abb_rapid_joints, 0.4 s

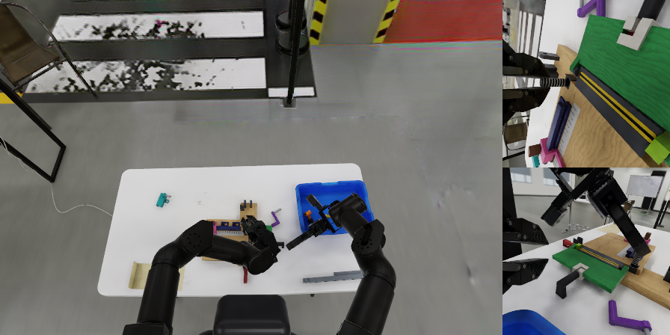R joints -80 -33 119 -49 -84 40 80, 387 -159 96, -41 79 -46, 35 -33 -88, 22. L joints -81 2 -128 -84 -47 48 -81, 504 24 83, 63 34 -70, -48 88 0, 13. Camera 55 -30 1339, 49 2 -87, 1 -100 -2
T_ROB_R: MoveAbsJ [-79.9,-32.9,119.1,-49.0,-83.8,39.9,80.1], vmax, fine, tool0;
T_ROB_R: g_MoveTo 21.8;
T_ROB_L: MoveAbsJ [-81.5,1.7,-127.7,-84.4,-46.6,47.7,-80.8], vmax, fine, tool0;
T_ROB_L: g_MoveTo 13.4;

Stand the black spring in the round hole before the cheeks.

T_ROB_R: MoveAbsJ [-79.9,-32.7,119.2,-48.9,-83.8,39.9,80.1], vmax, fine, tool0;
T_ROB_R: g_MoveTo 22.2;
T_ROB_L: MoveAbsJ [-79.6,0.5,-128.1,-82.4,-49.7,49.6,-82.7], vmax, fine, tool0;
T_ROB_L: g_MoveTo 0.0;
